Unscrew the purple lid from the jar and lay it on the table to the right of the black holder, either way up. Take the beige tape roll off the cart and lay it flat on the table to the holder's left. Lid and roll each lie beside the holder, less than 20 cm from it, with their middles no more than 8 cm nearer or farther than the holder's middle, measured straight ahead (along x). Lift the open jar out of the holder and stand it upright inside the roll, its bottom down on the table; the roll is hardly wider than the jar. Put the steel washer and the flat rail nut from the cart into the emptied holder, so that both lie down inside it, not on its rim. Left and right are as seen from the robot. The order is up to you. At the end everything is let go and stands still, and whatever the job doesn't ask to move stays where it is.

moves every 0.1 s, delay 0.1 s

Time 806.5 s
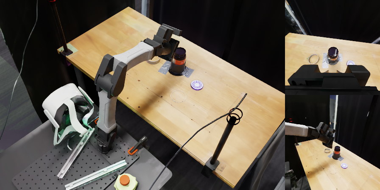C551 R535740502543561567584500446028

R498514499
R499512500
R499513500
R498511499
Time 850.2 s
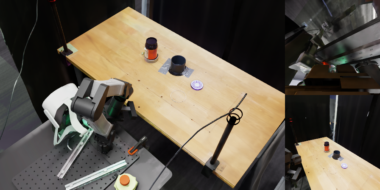C551 R451780430463593492523500403000

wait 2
R498503498
R497506497
R496508496
R495509495
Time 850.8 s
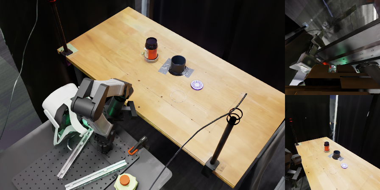C551 R451780430463593492523501403000

R496509496
R498510497
R498510497
R498507497
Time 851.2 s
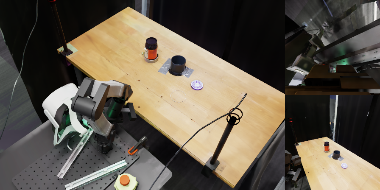C551 R450783429463592492523501403000

R499505498
R499504498
R499504498
R499504498
R499504498
R499504498
R500504498
R500504498
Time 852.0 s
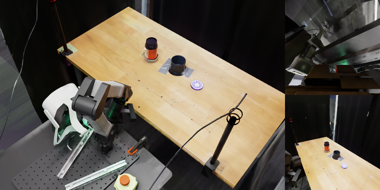C551 R450783429462592492523501403000

R500504499
R501504499
R502504499
R503504499
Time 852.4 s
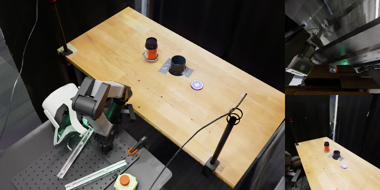C551 R449783429460591492522501403000

R503504499
R503504499
R509503497
R515503496
R520503494
R525502492500498497500
R528502491500496495500
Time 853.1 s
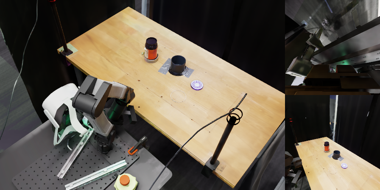C551 R451783428456590494517502401000

R530502490500494494500
R527502492500492493500
R527502490500492492500
R527502489500492491500
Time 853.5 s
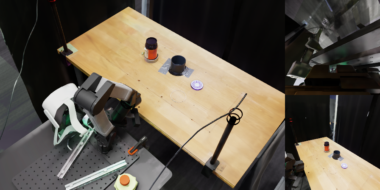C551 R454783427454589495517503401000

R527502488499493491500
R524502490499493491500
R523502490498493491500
R523501489498493491500
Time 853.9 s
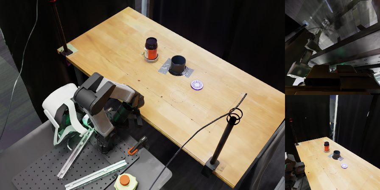C551 R456783425454589496517504402000

R524501488498493491500
R525501487498493491500
R523501489498494492500
R521501491498494492500
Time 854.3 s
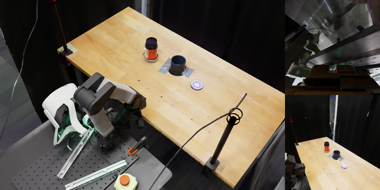C551 R458783423455589496517504402000

R519501493498493492500
R518501494498494492500
R518501494498494492500
R518501495498494492500
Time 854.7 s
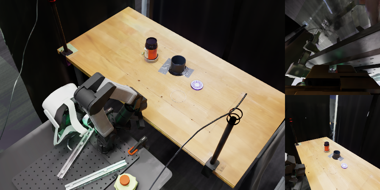C551 R459783423457590494520503402000

R516501496498495493500
R511501497499497495500
R506501499
R502501500
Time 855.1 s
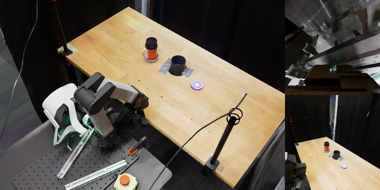C551 R462783422461592492523501403000

hold
R495494495497500503500
R495494495497500503500
R494495495497500503500
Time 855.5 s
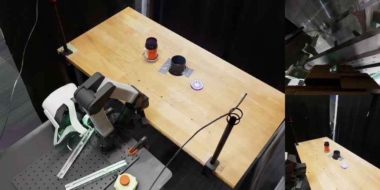C551 R463783421462592491524500403000

R494496497498501503500
R493495498499501504500
R493495498499501504500
R493495498499501504500
R493495498499501504500
R493496498499501504500
R493496498499501503500
R494496498499501503500
R494496498499501503500
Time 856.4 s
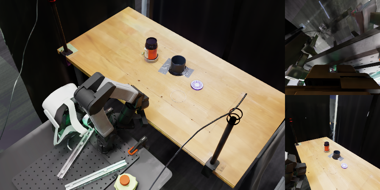C551 R463783421462592490524499403000

R494496499500501503500
R495497500
R497498500
R498499501
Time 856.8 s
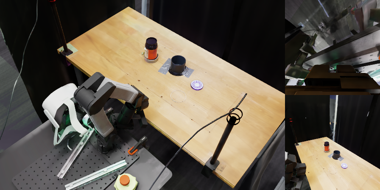C551 R462782420460591488524498403000

R498500501
R499500502
R499500502
hold
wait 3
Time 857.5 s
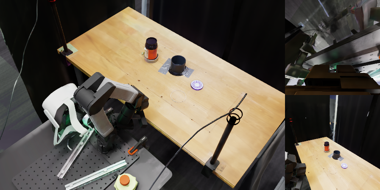C551 R462782420460591489524499403000

hold
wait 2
R502494501
R504488503
R505487503502493497530
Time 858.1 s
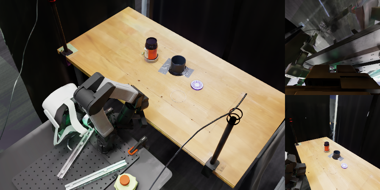C551 R461781420459591489523499403000

R506488504504486493530
R506492503506480490525
R505493501505477489500
R508494499504477489500
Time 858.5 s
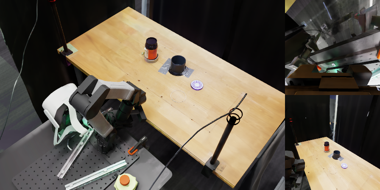C551 R461778422467594491538505407032

R510495499504477488500
R511496499505476487500
R511497499505476486500
R512498499505476485500
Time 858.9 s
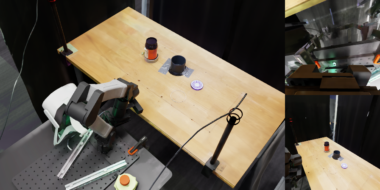C551 R461777423478597492559507419031

R512500499505476485500
R511501499503483489500
R510502499500490492500
R509502498498496494500
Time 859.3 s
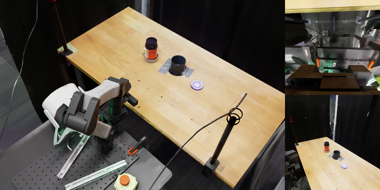C551 R462777423487599495572506431031

R508502498498497495500
R507502498498497496500
R507502498498497496500
R505502499498498497500
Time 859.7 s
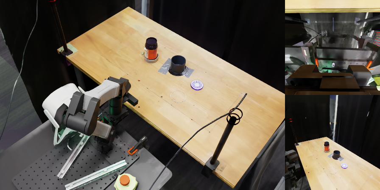C551 R463777422490599494574503432031

R504501500
R502501501
R502500502
R501500502
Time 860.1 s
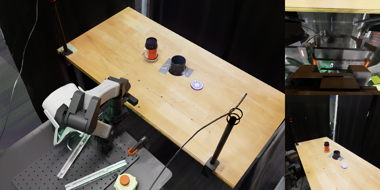C551 R463777422491599491574501433031

R500500503
R500500503
R500500503
R500500503
R500500503
R500500502
R500500502
hold
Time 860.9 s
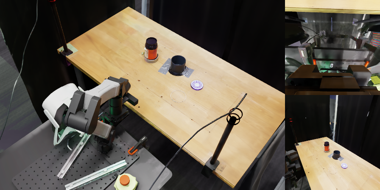C551 R463777422492599491575501433031

hold
R499505502
R498510502
R497513501
R496515499
